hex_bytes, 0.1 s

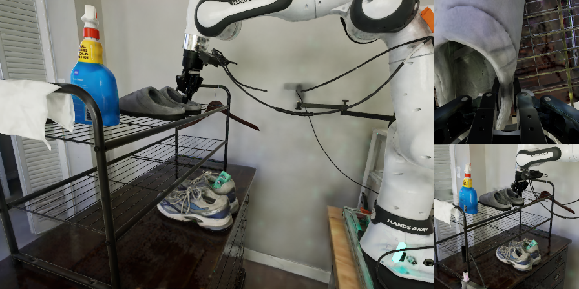R -109 73 836, -17 98 12, 50 -2 86, 18. Camera 434, 1 28 96, 100 -5 0

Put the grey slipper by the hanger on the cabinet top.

8008008008087F67FFFF9
